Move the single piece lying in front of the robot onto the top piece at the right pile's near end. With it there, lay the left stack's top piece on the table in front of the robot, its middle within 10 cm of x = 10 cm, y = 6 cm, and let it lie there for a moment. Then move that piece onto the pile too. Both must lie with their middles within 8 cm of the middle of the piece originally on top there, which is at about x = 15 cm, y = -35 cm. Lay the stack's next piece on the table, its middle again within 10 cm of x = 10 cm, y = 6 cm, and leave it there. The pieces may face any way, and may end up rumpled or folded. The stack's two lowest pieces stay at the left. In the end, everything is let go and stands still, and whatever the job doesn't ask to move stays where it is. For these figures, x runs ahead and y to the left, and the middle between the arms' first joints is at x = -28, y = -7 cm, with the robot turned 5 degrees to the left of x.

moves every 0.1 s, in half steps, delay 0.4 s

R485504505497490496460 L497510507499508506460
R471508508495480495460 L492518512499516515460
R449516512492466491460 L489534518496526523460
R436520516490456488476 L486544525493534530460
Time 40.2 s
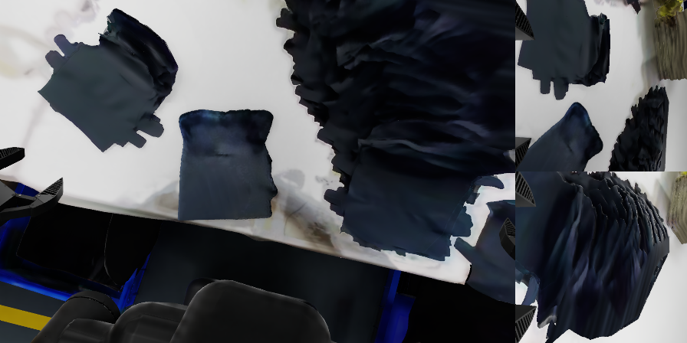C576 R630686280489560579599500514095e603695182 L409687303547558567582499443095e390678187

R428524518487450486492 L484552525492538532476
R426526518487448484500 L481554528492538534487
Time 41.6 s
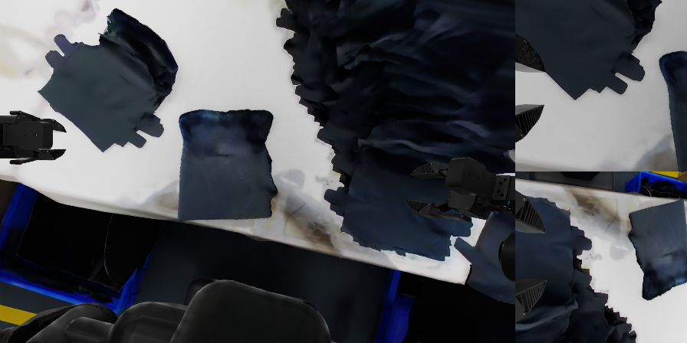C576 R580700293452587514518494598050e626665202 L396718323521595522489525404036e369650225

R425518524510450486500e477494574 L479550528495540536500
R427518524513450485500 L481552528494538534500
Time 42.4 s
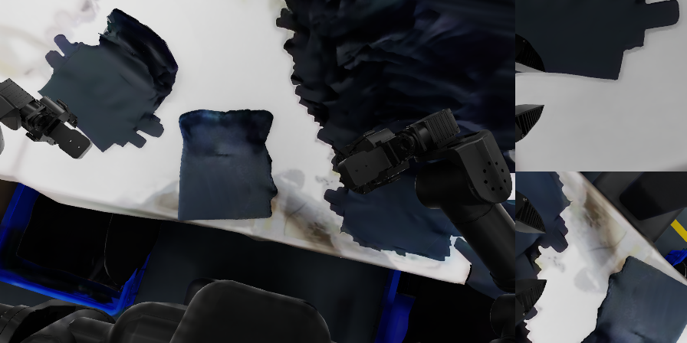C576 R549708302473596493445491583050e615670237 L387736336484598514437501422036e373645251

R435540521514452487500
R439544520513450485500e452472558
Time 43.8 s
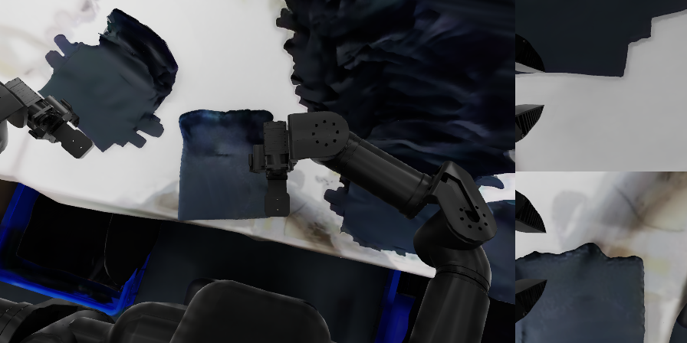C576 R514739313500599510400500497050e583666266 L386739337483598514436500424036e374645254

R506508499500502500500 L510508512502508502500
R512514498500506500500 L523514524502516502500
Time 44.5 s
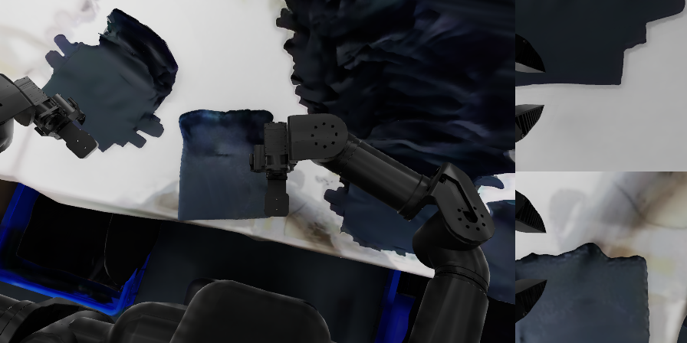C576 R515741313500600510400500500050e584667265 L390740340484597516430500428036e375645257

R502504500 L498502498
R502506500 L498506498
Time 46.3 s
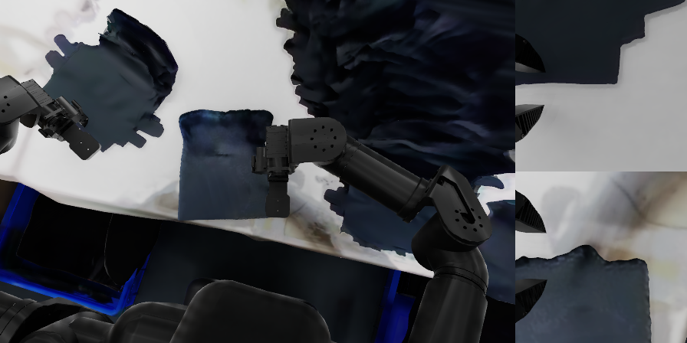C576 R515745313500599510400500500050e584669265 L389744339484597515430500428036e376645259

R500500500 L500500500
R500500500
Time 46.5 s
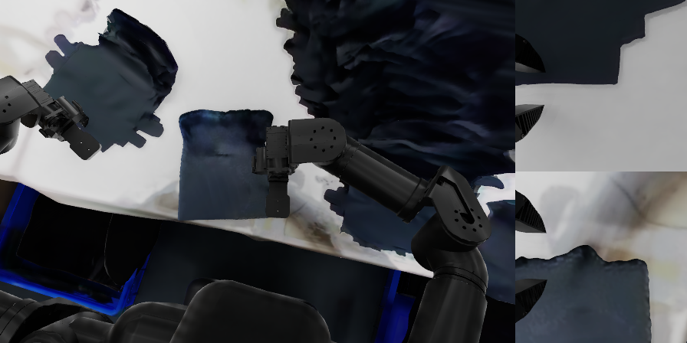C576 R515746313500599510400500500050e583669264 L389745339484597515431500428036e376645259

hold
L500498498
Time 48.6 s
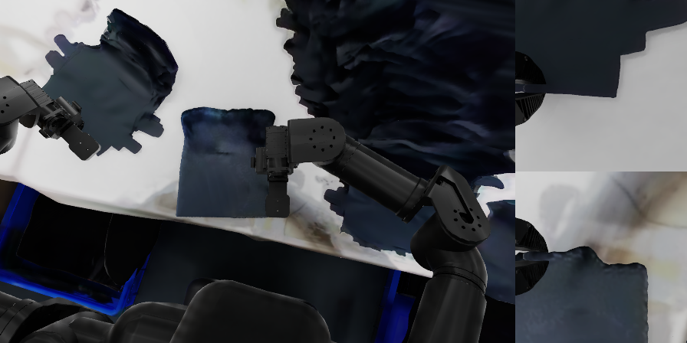C576 R515746313500599510400500499009e583669265 L389744339484597516430500428009e376645258

R507408497
R525402493502504500491
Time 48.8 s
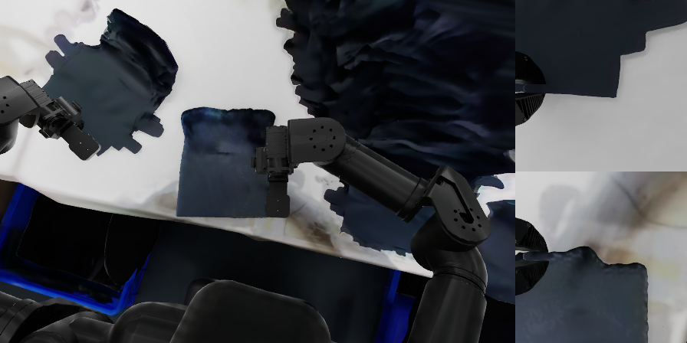C576 R516745312500600509400500499009e584668265 L389744339484597516430500428009e376645258

R543406490502506500491
R566426485502508502491
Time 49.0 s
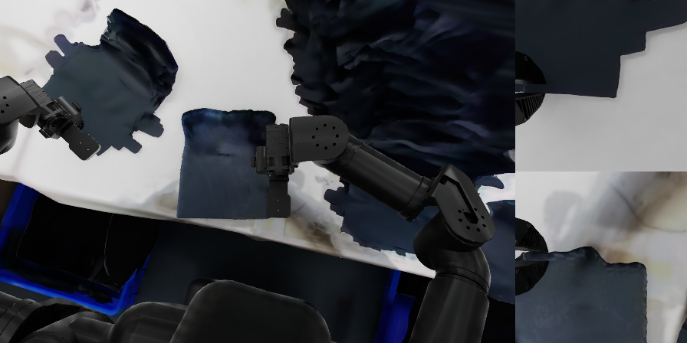C576 R516739312500600509400500500009e586666265 L389744339484597516430500428009e376645258

R582442482502508502491e574452463
R596464480500506500491e577454453
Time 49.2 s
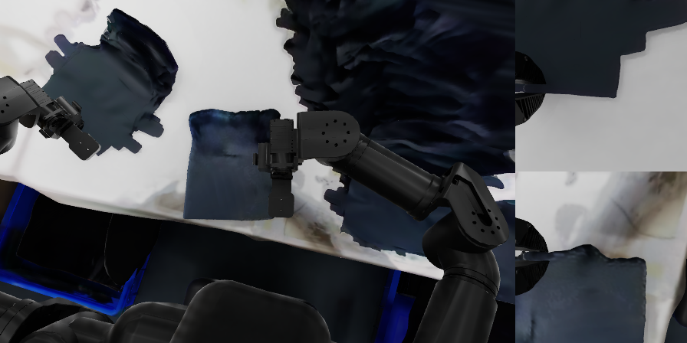C576 R518728311501600509400501501009e589663264 L389744339484597516430500428009e376645258

R600478481502506500491
R601490477500506500491
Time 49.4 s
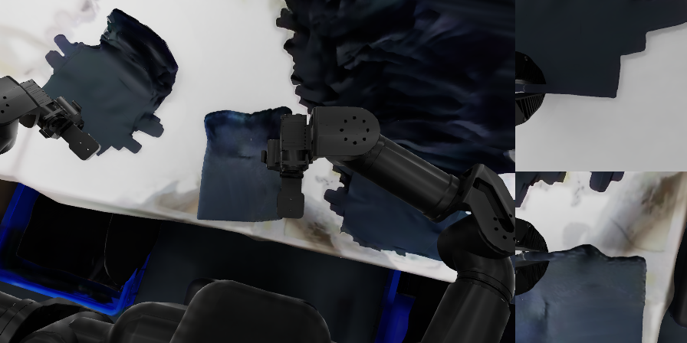C576 R525720309501600510400500504009e596659261 L389744339484597516430500428009e376645258

R601492475500506500491
R601492477500508500491
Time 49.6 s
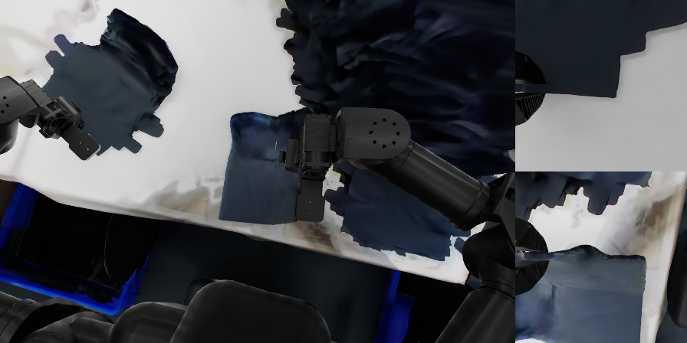C576 R535716307501599510400500506009e604655256 L389744339484597516430500428009e376645258

R601492477500508500491
R600498479500506500491 L506476501
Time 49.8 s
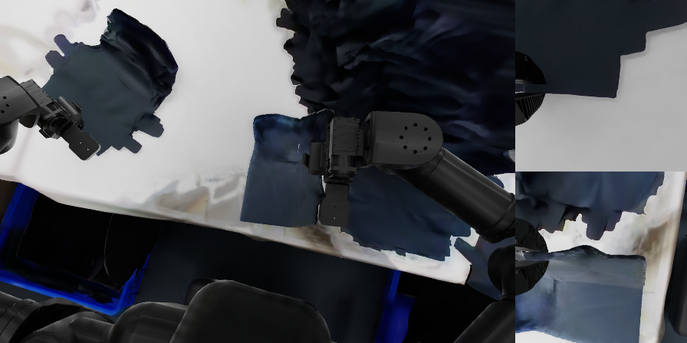C576 R546715304501600510400500508009e611653250 L389744339484597516430500428009e376645258

R602502479500506500491 L513452504
R604510478500508500491 L526416507500492498491
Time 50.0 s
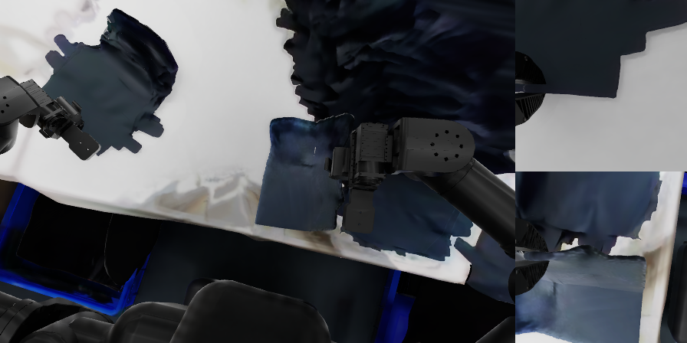C576 R557715302501600510401500511009e617651243 L389744339484597516430500428009e376645258

R603516476500510500491 L534392508499484496491
R601526477500508500491 L554382508502470491491
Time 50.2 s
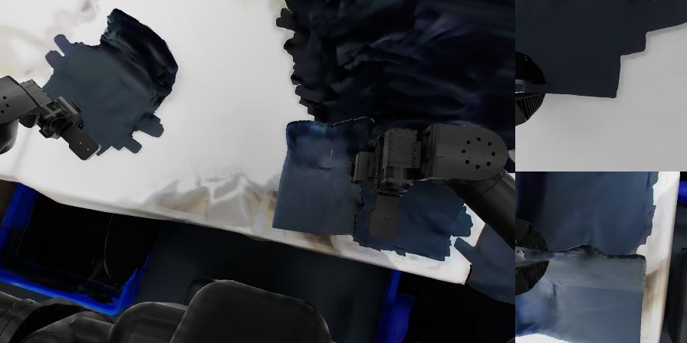C576 R567714299501600510401500512009e621650236 L389742339483597515430499428009e376645258

R599532477500508500491 L567386501504458489491
R597540475500508500491 L593410486504458489491
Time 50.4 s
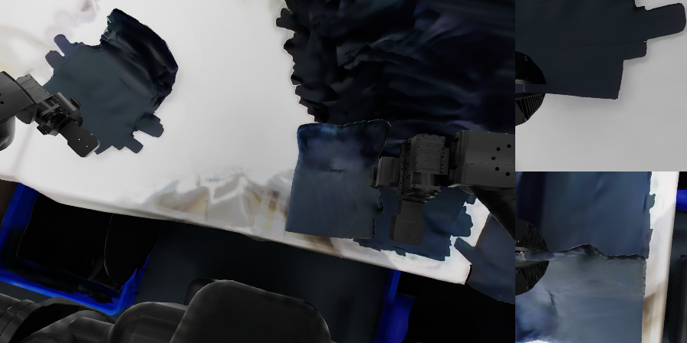C576 R578715297502599510401500515009e624648230 L391735339483598514432498426009e375644257

R595546476500508500491 L612430477502458489491
R591552475498506500491 L627462464500458490491
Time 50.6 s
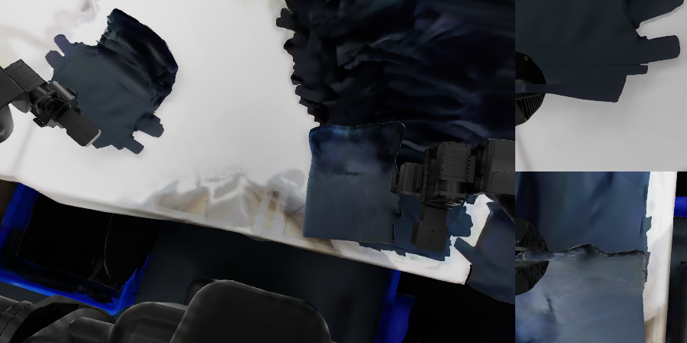C576 R589717295502599510401500517009e627648224 L396722340484598512441500419009e375643256

R589556477 L631484461500458490491
R576548480 L631500453498460490491
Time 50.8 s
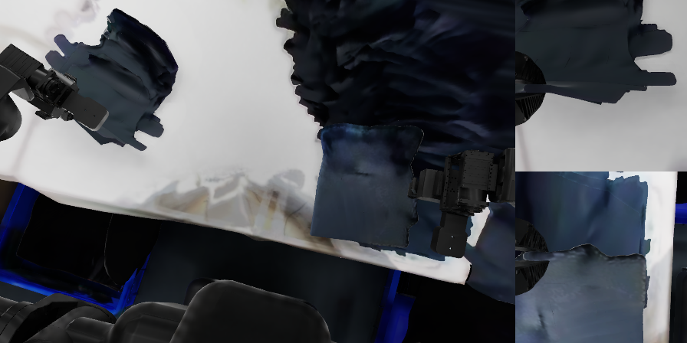C576 R599721292502599511402500519009e628647219 L404712339485598511457504410009e375641257

R562540482e500516488 L629506453500460490491
R542528488e500514492 L629508451500458490491
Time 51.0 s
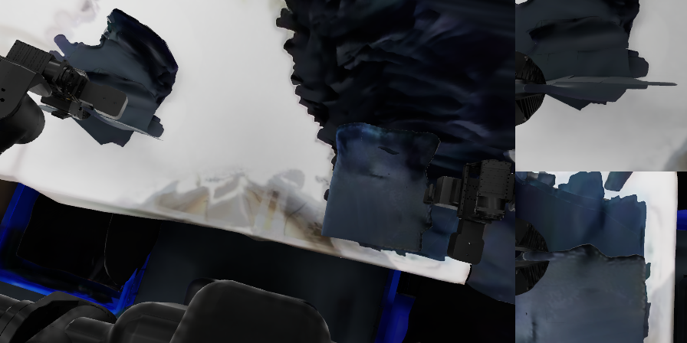C576 R608727290502599511402500521009e629648216 L417707337488599510473506404009e377640261

R527520491 L627502451496460489491
R514510497 L578504471499478494491
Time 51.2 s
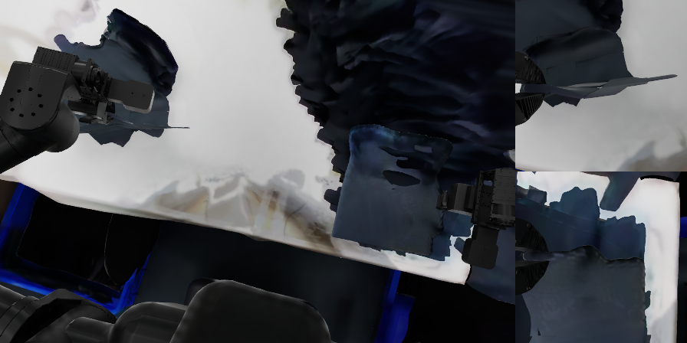C576 R617732288502599510402500521009e629649215 L431707332490599508490507401009e382638268

R506506499500502500540 L592494470501464494491e596406557
R500506500500500500540 L631494453500450492491e622402564
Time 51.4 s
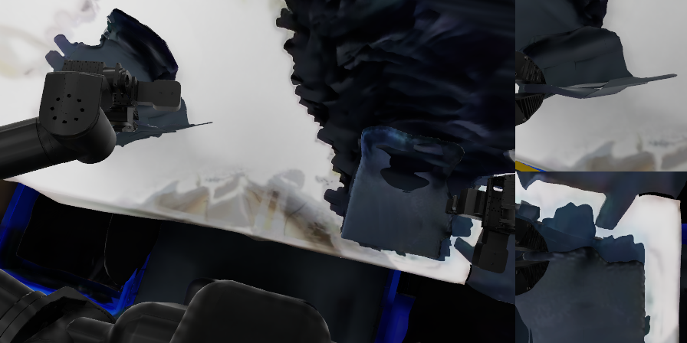C576 R621735286502599510402500521009e629649214 L444707328493599507508508401009e389637276

R500502500500500500534 L669500435500436490491e640392561
R498498500500500500516 L707500422501422485491e653388556
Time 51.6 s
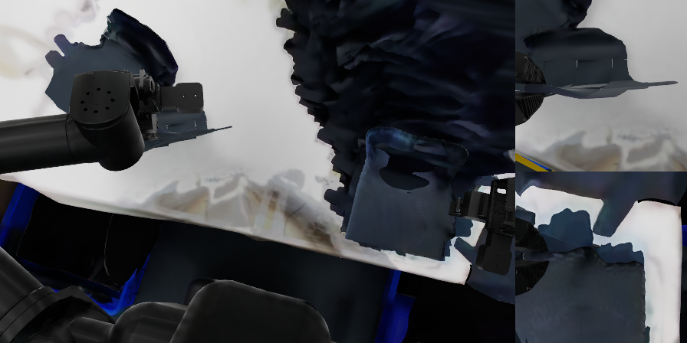C576 R623736286502599510402500522009e629650213 L451709325495600506513506401009e394634282

R498478500500500500505 L729508422503406485491e661402553
R500460502 L735520431506388487491e662426551
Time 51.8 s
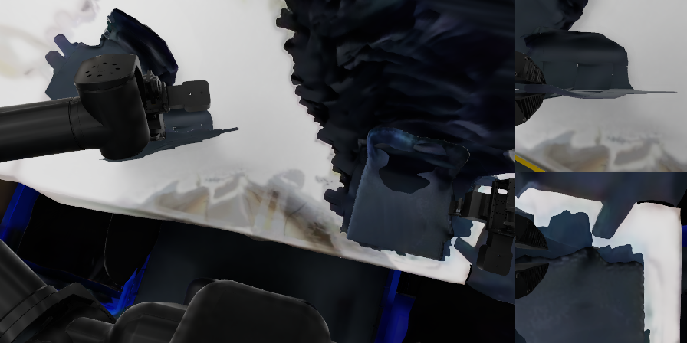C576 R623737286503599510402500522034e629650213 L454711325496600505518506402009e398630285

R495432507 L728544444505372493491e658460551
R487414509 L706570457504364499491e654496552
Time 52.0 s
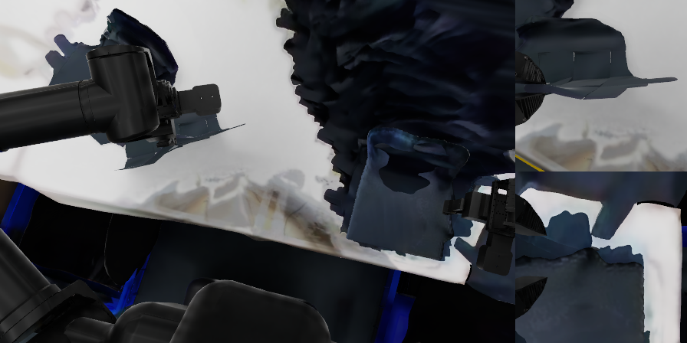C576 R623737286503599510402500522048e629650213 L463715320499600503520503402009e404626287

R467416517 L675600469502380510491e663530553
R445426523 L637630470497408519491e664562546
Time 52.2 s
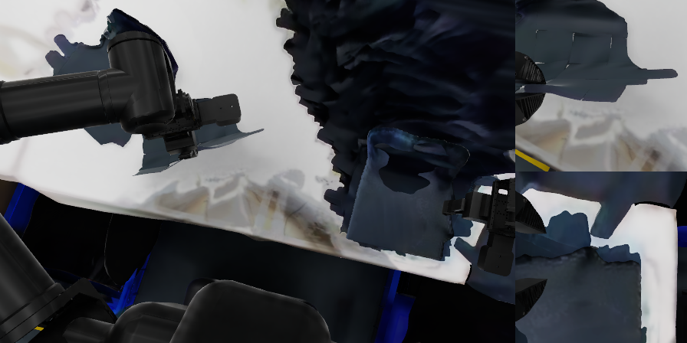C576 R623733285502600509402500521049e629649213 L477717314507600501527499404009e411622290

R422448529 L591628466496450519491e635576533
R408466532 L563592466495492507491
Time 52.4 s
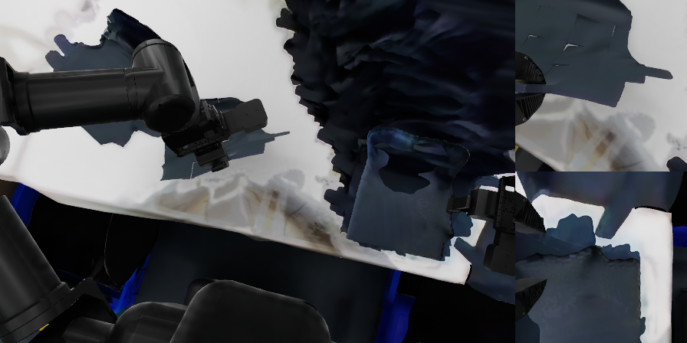C576 R621724286502600509402500522049e629647213 L496719310516599504546496412009e420621294

R400486529 L543550490
R400496531 L533532490
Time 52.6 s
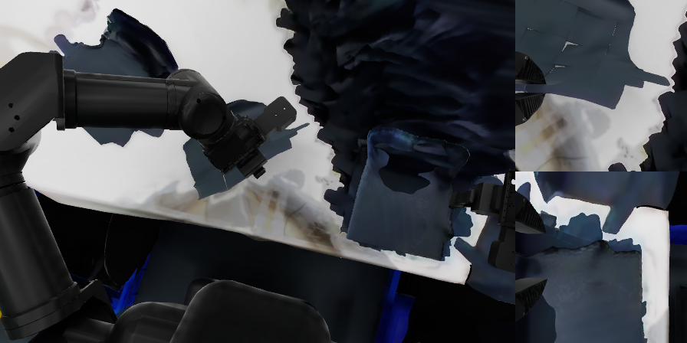C576 R616716288503600509403500522049e629646214 L512730309509599509575499434009e434625298

R413500527 L516518497500498498527e504534501
R427500522 L506512497500498498527e492532501
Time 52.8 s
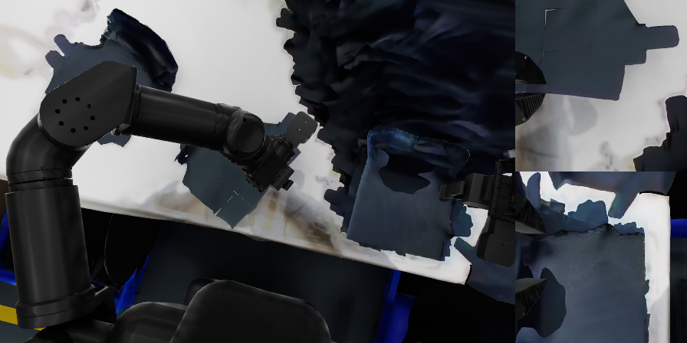C576 R607712291503599510403500523049e629645217 L518740305505600508577501436009e445631300

R450500514 L499508496498498500523
R465500509 L500504498498500500510
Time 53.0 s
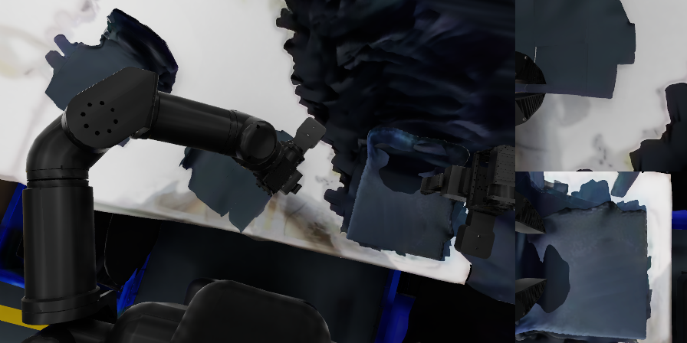C576 R597711294503599510403501522049e628646221 L521743304505600507577501436009e448635300

R483500505
R493500503 Le496512501
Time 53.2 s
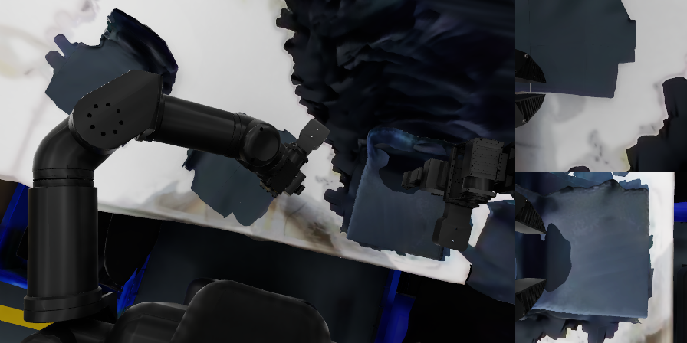C576 R590711297503599510403501522049e627647225 L522744304506600508577500437026e448637300

Le496512501
hold
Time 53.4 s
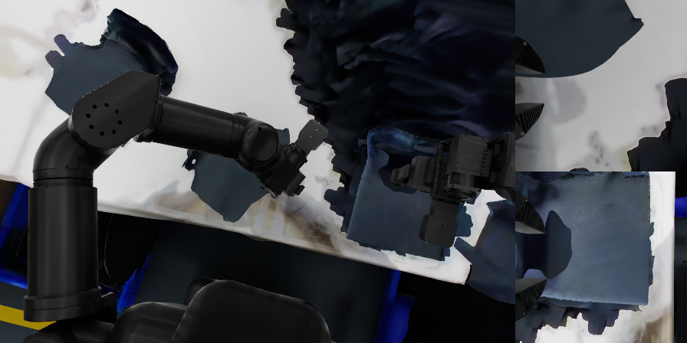C576 R586711298503599510402500522049e626648227 L522744304506600508577501436035e448638301

hold
hold
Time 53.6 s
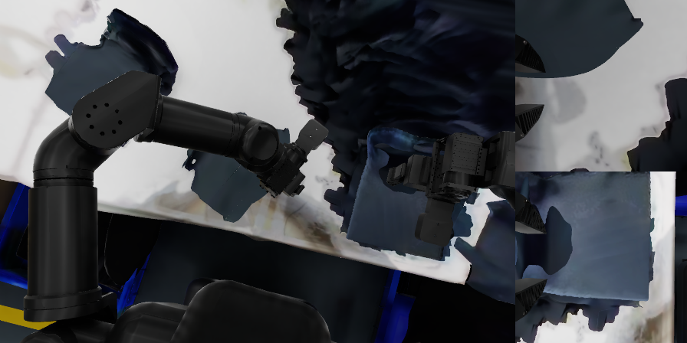C576 R585711298503599510402500522049e626648227 L522744304506600507577500436035e448639301

hold
hold
